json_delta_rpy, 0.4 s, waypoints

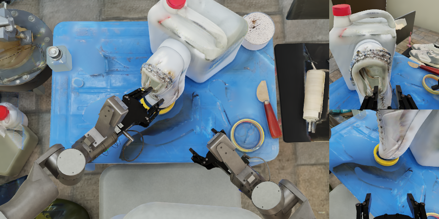R 243 -87 113, 58 49 -65, 65 -76 0, 69. L 346 39 210, 61 -72 -32, -75 -66 6, 33. Camera 124 19 1271, 18 -1 -98, -3 -100 0

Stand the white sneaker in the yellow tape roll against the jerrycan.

{"right": {"position": {"x": -0.1, "y": 0.2, "z": 0.0}, "rotation": {"roll": 0.0, "pitch": 0.1, "yaw": 0.1}, "grip": 1.00}, "left": {"position": {"x": -9.8, "y": 11.7, "z": 6.5}, "rotation": {"roll": -0.4, "pitch": -0.7, "yaw": 0.4}, "grip": 1.00}}
